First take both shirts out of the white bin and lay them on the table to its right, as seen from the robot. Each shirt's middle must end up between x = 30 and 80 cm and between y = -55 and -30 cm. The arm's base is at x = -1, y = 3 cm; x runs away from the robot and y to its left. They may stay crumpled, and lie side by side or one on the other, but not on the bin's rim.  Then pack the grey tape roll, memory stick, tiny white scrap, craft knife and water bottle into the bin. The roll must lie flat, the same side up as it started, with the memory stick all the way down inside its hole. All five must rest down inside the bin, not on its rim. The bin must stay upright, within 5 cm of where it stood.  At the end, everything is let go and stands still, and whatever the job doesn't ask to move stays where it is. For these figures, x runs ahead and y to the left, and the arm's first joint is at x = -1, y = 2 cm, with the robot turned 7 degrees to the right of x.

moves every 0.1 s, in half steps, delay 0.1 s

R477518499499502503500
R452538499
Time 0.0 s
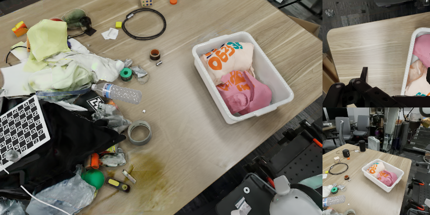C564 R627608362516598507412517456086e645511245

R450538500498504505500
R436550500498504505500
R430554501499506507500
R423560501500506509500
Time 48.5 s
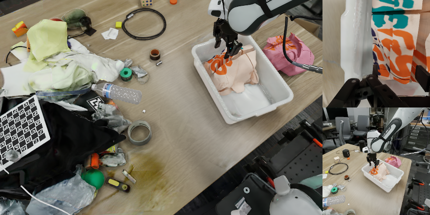C564 R554673395500600498547499412058e609536321

R504508500504504500500
R506518499504504500500
R506526499504504500500
R506538499504506498500
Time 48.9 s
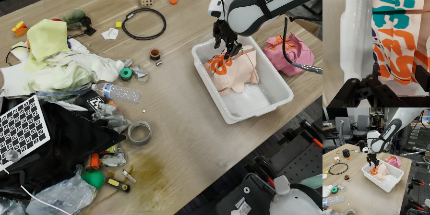C564 R554674395500600499548499412058e609537322

R506544499504506498500
R504546500504506498500
R503544501504504500500
R500536504504504500500
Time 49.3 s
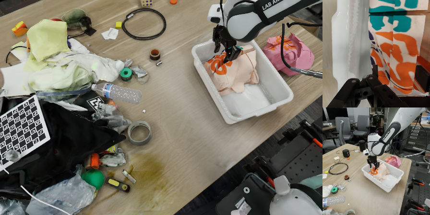C564 R555680394500600498547498412058e608539324

R500526504504504500500
R501522506505506497500
R501520506505506497500
R501520506505504497500
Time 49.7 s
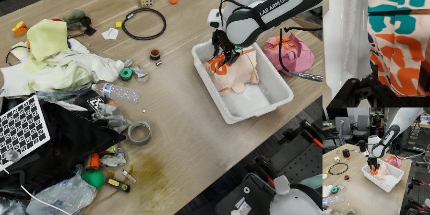C564 R555684394500600498547498412058e608541325

R500522504506504499500
R500522504504504500500
R500520504504506500500
R500518504504506498500
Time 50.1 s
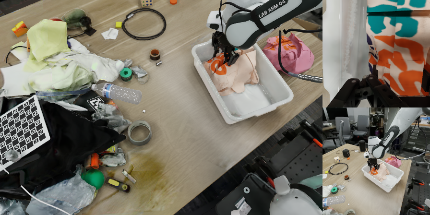C564 R555685394500600498547499412058e608542326

R500516504504504498500
R500516504504504498500
R500516504504504498500
R500516504504504498500
R500516504504504500500
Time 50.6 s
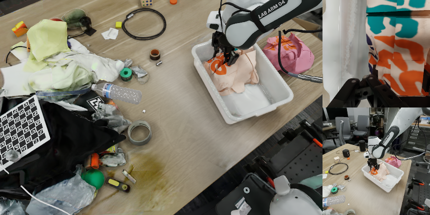C564 R555685394500600498547499412059e607542326

R500514504
R499514503
R501514502
R501514502
R501514502
R501514502504504498460
R501514502504504498460
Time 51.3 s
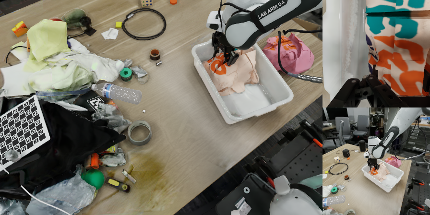C564 R555685395500600499547499411052e607542326

R501514502504502498460
R504522498502502499460
R504526495502502499460
R504526495502502499460
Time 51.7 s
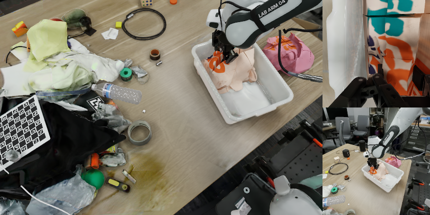C564 R555684395499600500547500411044e607542325

R504526495502502499460
R504526495
R504526495
R504526495
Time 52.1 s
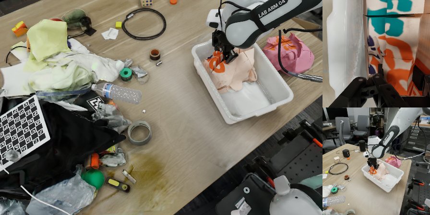C564 R555684395499600500547500411044e607542325

R506526494
R506526494
R506526494
R506526494
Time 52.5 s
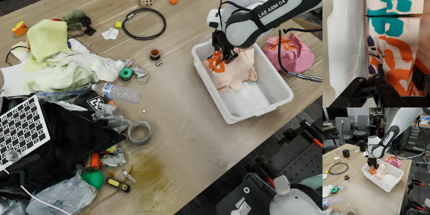C564 R555684395499600500547500411044e607542325

R506526494
R506526494
R506526494
R506526494
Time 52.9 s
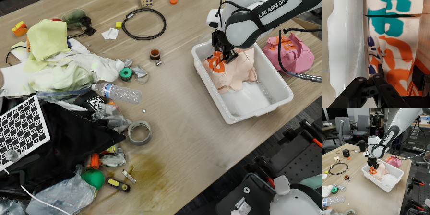C564 R555684396499600500547501411043e607541325

R506526494
R506526494
R505526493
R505526493
R505526493
R507526492
R507526492
R507526492
R507526492
R507526492
R507526492
R507526492
R507526492
R509506491
R509484488
R510450485
R511418483
R514376479498502496460
R515344474499502498463
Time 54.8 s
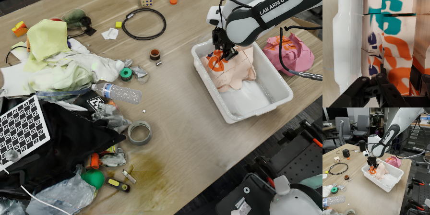C564 R554678397500600501547501412036e608538322

R516322471497504499464
R516362466497504499464
R519362463
R521364468
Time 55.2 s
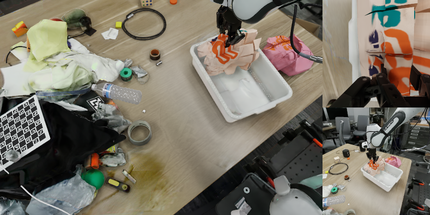C564 R555657397501600502546502411036e612529314

R523350476496500502490
R537352510500500504490
R547358541503500505490
R551400561503498505490
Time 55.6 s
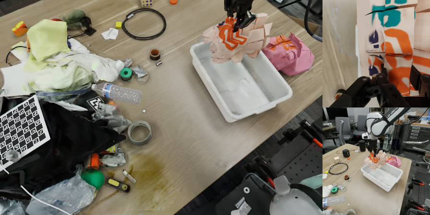C564 R559635402501600505545504411036e616522308

R549438569502498504490
R545468571
R528486551497498504490
R524492557499498503490
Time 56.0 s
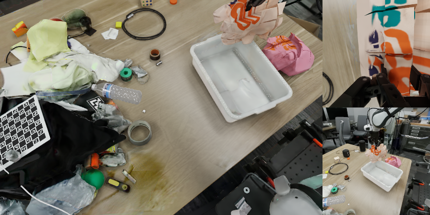C564 R567630413500600508544507411036e618523309

R525494564
R531492574502496504490
R526492561
R529492566
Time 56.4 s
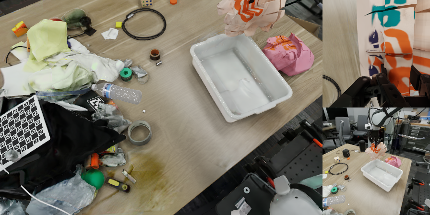C564 R571630422499599510544509411036e619526313

R529492571501498502490
R532490580502498504490
R525492564
R529492566501496502490
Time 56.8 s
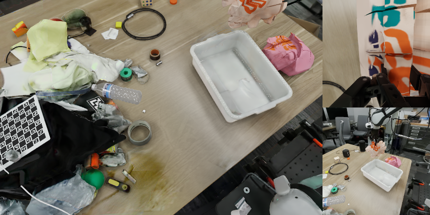C564 R576630433499599513544512411035e620530319

R529492571
R532492580501496502490
R524492566
R525504568502496504490
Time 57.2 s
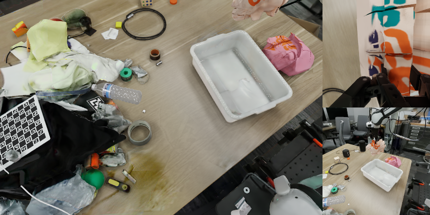C564 R582630443498599514544514411035e620536324

R526514570504496503490
R527522576
R520518562
R516534555504496503490
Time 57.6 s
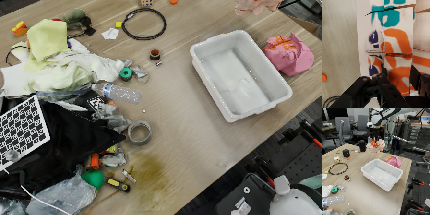C564 R587634453498599517544516412035e621543330

R512550548
R512562548505496502490
R507548542505496502490
R503556535505496502490
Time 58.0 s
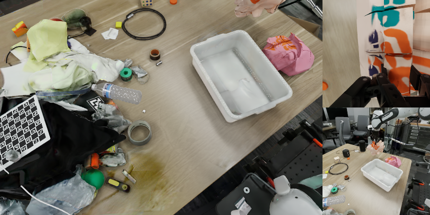C564 R590643458497599517544516412035e621550335

R502562529505496502490
R500572525505496502490
R500558521
R500562521
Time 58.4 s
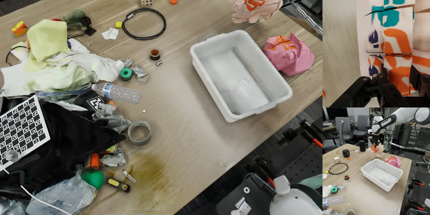C564 R590655460497598517544517412035e621557338

R502564520
R502572520
R501554518
R499552519
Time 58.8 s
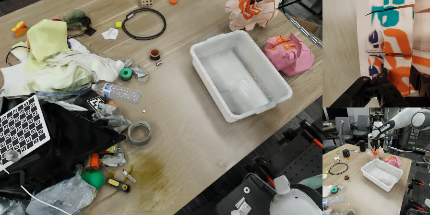C564 R591667461497598517544517412035e621564341

R500544521
R499540519
R499534519
R498528513
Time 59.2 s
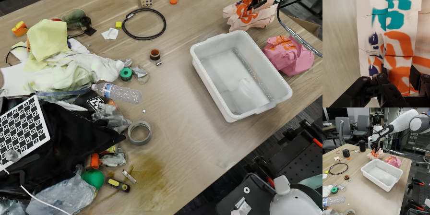C564 R591674463496598518543518412035e621570343

R499526512
R499524510
R499518510
R499518510
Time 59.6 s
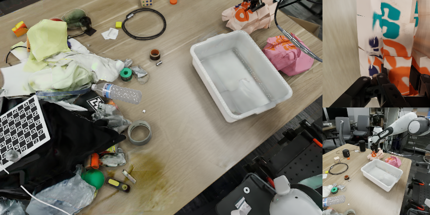C564 R591677464496598518543518412035e621573344

R499522507
R498526505
R499522507
R498512505
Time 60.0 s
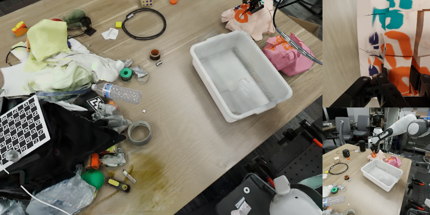C564 R591680464496598518543518412035e621575344

R498508505
R497508504
R497508504
R497508504
R497508504
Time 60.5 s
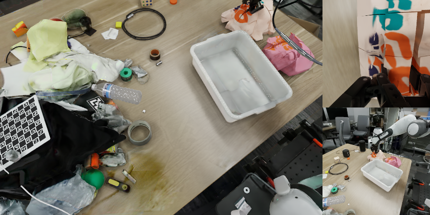C564 R592680464496598518544518412035e621576344

R497506504
R497506504
R497506504
R497506504
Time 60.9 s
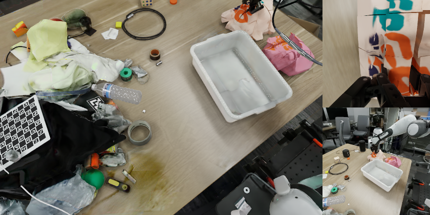C564 R592681464496598519544518412035e621576344

R497506504502498499526
R496506502502498499526
R496506502502498499526
R498504501500498500518
